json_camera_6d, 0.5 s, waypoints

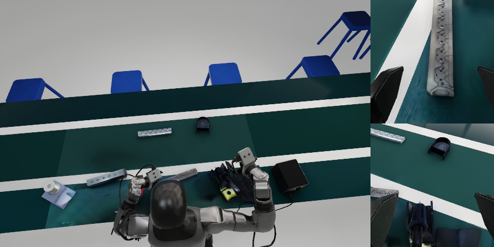R 218 153 939, -37 -33 87, 89 -39 23, 82. L -111 293 1114, 73 8 68, 39 77 -50, 82. Camera 1153, -2 -51 -86
{"right": {"position": [0.218, 0.153, 0.939], "rotation": [-0.263, -0.859, -0.439, 0.889, -0.392, 0.235], "gripper": 0.082}, "left": {"position": [-0.111, 0.293, 1.114], "rotation": [0.564, -0.632, -0.531, 0.392, 0.771, -0.502], "gripper": 0.082}}

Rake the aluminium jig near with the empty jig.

{"right": {"position": [0.218, 0.153, 0.939], "rotation": [-0.263, -0.859, -0.440, 0.889, -0.393, 0.235], "gripper": 0.082}, "left": {"position": [-0.097, 0.293, 1.117], "rotation": [0.592, -0.595, -0.543, 0.341, 0.796, -0.500], "gripper": 0.082}}
